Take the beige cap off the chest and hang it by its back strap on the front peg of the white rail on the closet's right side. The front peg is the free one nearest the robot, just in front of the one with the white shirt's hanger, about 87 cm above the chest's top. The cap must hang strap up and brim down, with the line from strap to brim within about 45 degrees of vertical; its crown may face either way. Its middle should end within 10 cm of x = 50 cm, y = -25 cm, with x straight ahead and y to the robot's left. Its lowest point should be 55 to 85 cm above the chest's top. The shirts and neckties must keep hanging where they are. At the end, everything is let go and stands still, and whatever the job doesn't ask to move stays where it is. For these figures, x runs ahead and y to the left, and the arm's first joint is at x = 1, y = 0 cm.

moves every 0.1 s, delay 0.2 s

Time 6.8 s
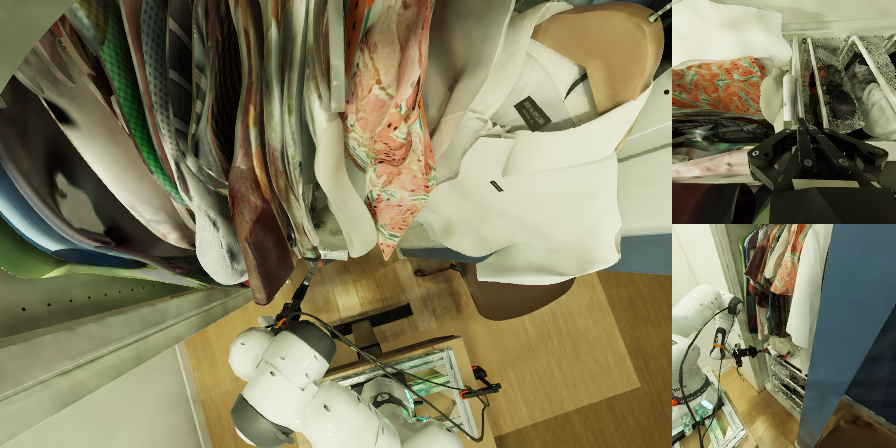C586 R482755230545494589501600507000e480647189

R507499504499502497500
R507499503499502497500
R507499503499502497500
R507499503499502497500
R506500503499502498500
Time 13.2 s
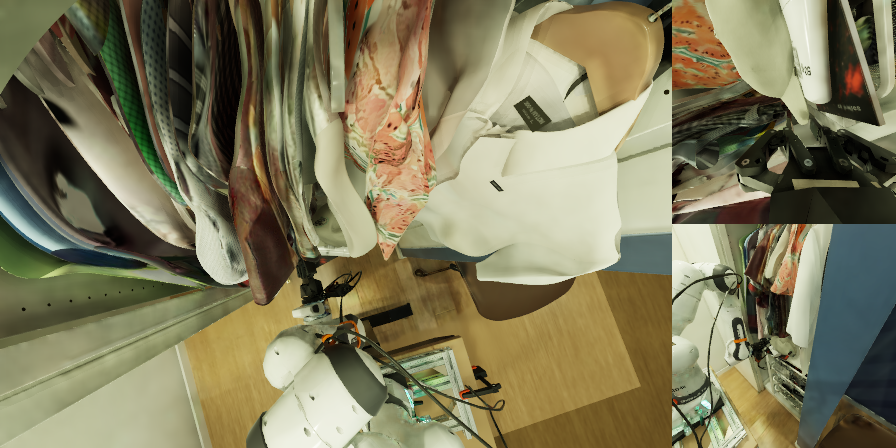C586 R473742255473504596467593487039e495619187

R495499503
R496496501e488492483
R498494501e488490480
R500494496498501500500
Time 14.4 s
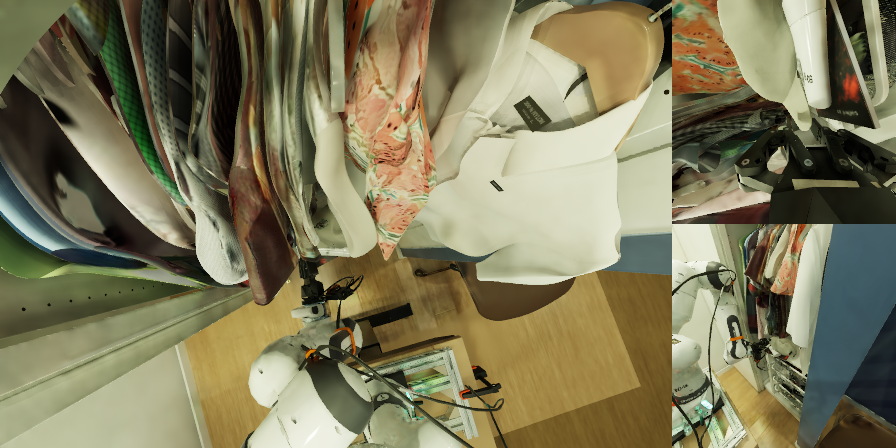C586 R477742251481506598467594488039e491617182

R517493482501508501500
R513496487501506501500
R509499491501504500500
R505502494501503500500
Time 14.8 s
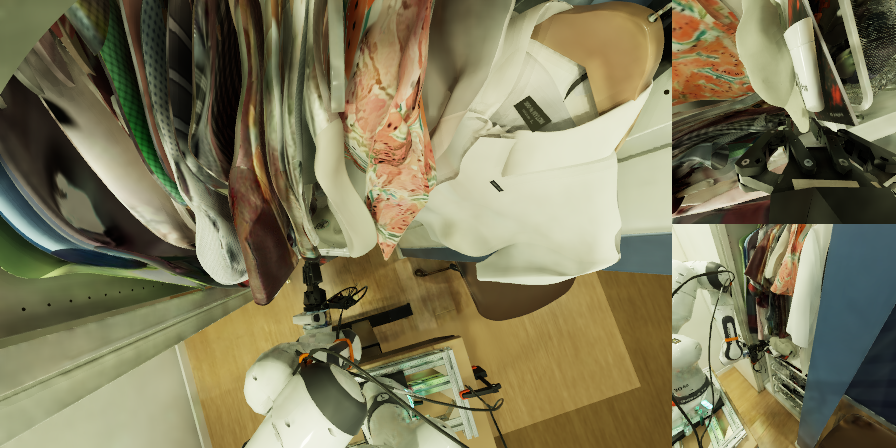C586 R481742247487506599466594490039e489617180

R504504495
R504504490503505500500
R504503486504508499500
R501503484508513498500
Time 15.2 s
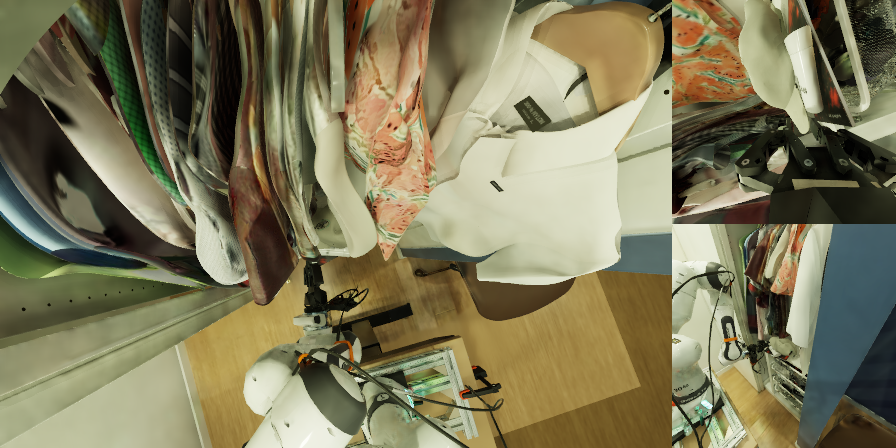C586 R482742247488506599466594490039e489618180

R498504484511517497500
R495505486512520496500
R493508487513521494500
R493510490513522493500
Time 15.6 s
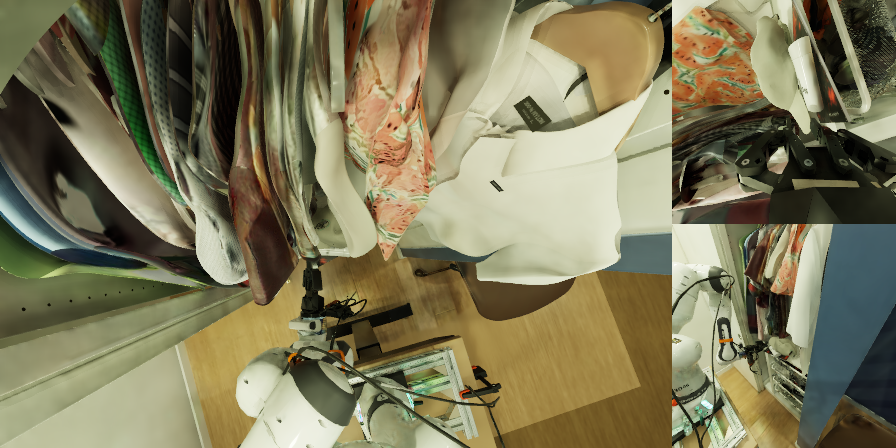C586 R482740242504497600466594504039e484623180

R493511492513523493500
R493512493513523493500
R493512493513523493500
R495511493510518493500
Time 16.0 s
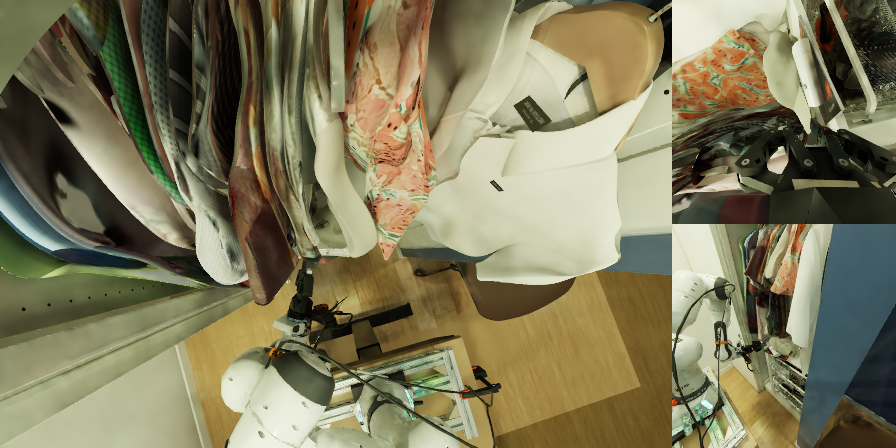C586 R480741241523484596472593522039e478633180

R495511494509518493500
R495510494510519493500
R496508493508517494500
R496509492506513495500
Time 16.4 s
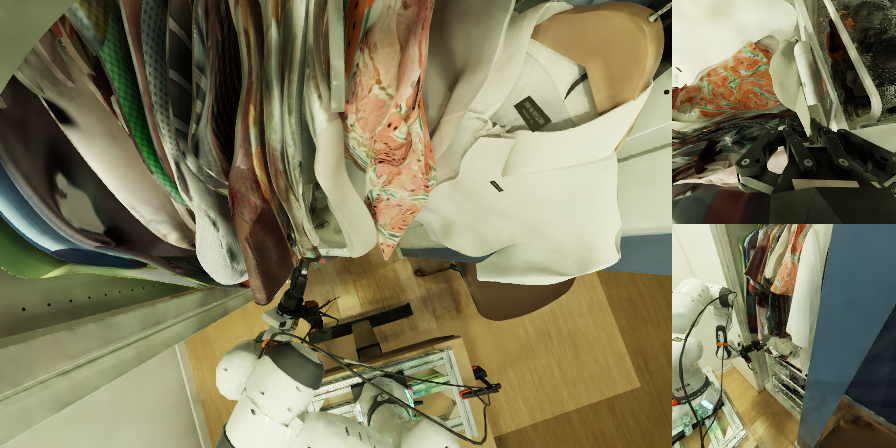C586 R478742242537474589479592535039e474642181

R497508490503508496500
R499506489502506497500
R500504489501504497500
R500503489501504497500
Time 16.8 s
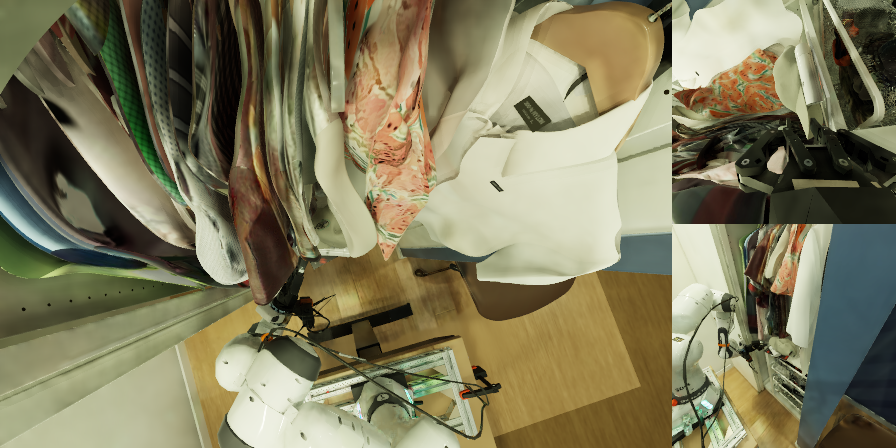C586 R477743243541471586482591539039e473647181

R499502490500503497500
R499502493
R499501497
hold
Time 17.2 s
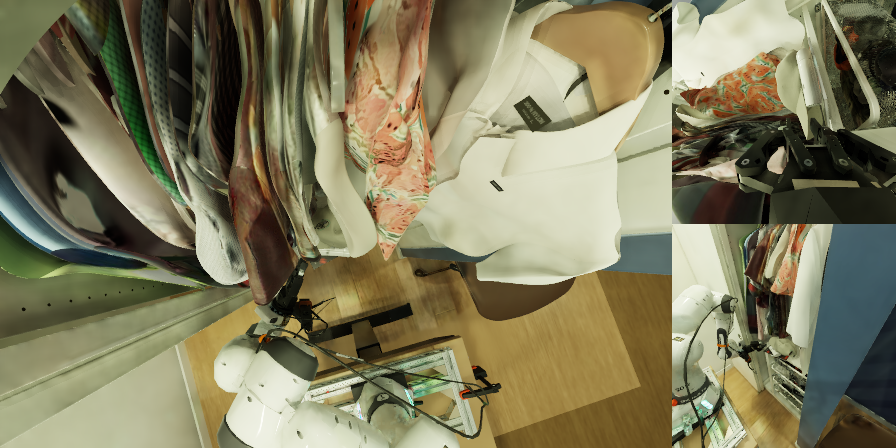C586 R477744240543470585486591539039e472649179

R502499503
R502499503
R502499503
R502500502
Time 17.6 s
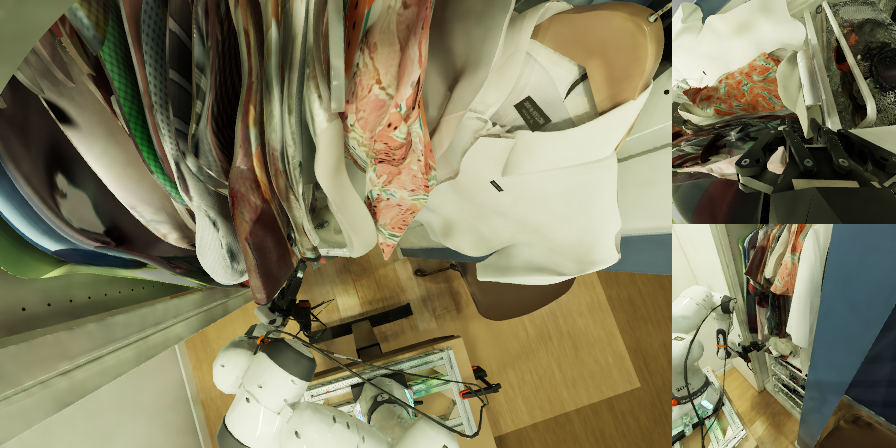C586 R477744240544469585487591540039e471650179

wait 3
R499501505496494501500
R497501510493488502500
R496501515490482502500
R497499518488479503500
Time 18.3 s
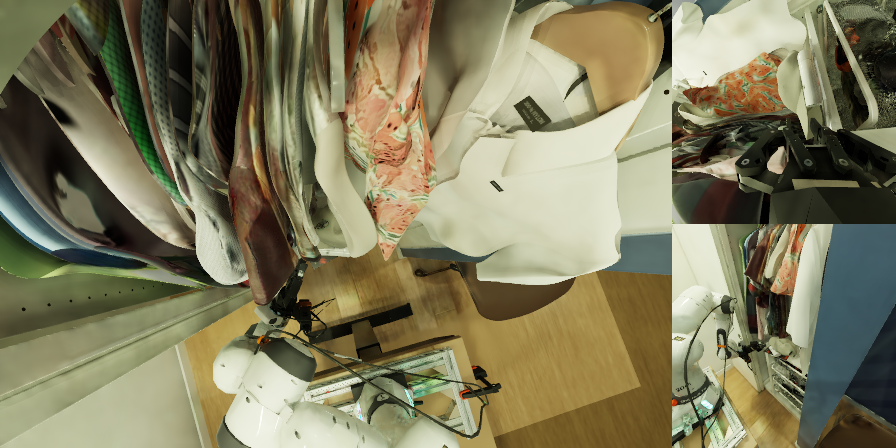C586 R477744240542470586486591539039e472649179

R500496518486478503500
R501495517485477504500
R502493515487481504500
R503493513490485504500
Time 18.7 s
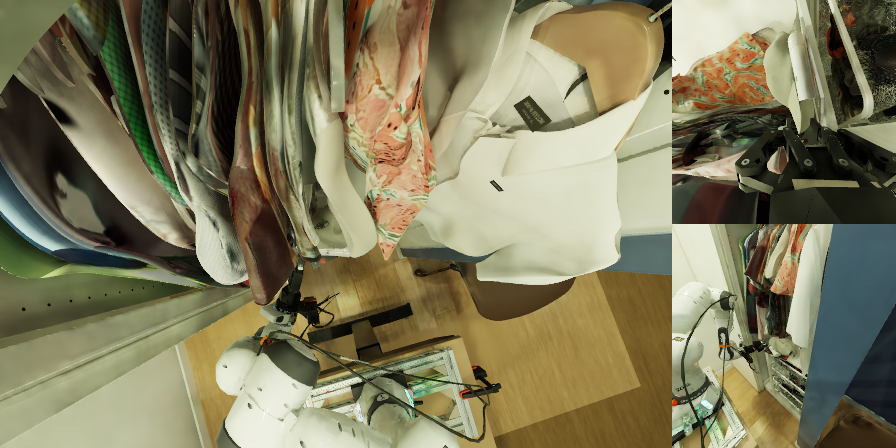C586 R475745246525479595480594526039e474642180

R502494510492489504500
R500496506494492504500
R499498506495494504500
R499499506496495503500
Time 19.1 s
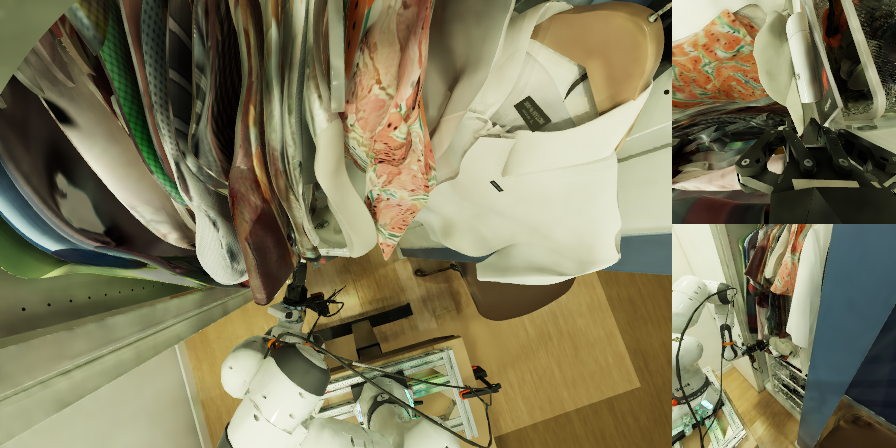C586 R476744251515485598477596518039e478635181

R499500508496496503500
R500500508497496503500
R500500506497496503461
R500500506497497503461
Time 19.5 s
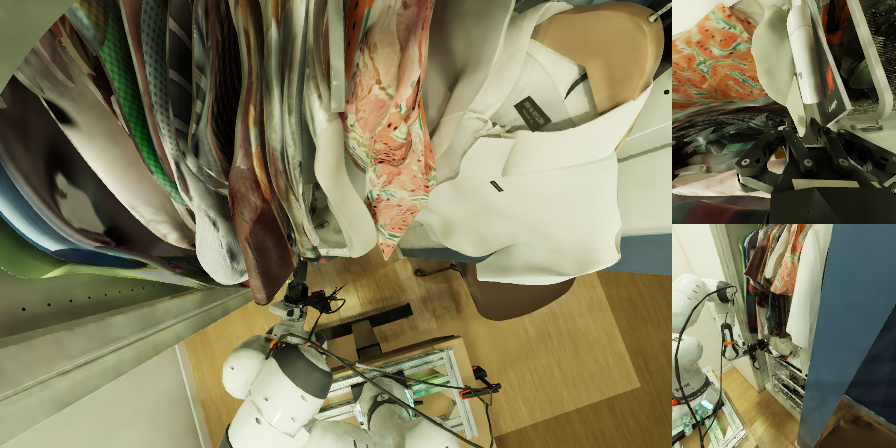C586 R476743252514486598477596517039e478634181

R500500505497497503464
R499501503497497503474
R497501502497497503484
R497502501497497503487
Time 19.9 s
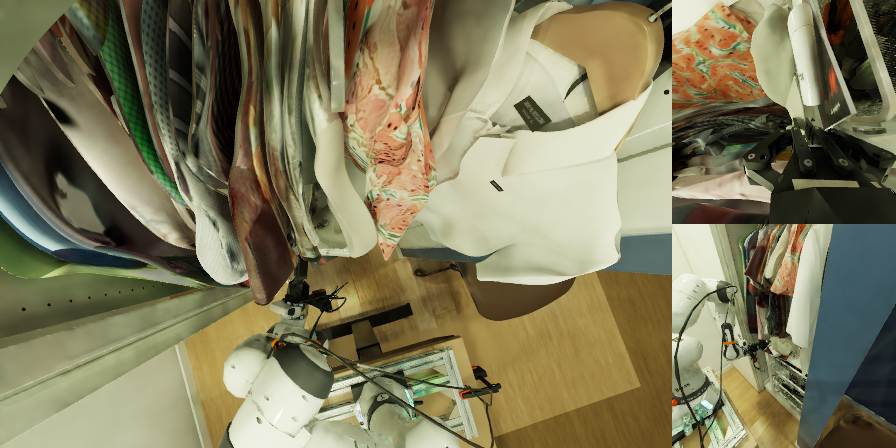C586 R477743253514486598477596517013e479634182

R497503501496497503487
R498503500497497503487
R498504500497498503490
R498505499498498502490
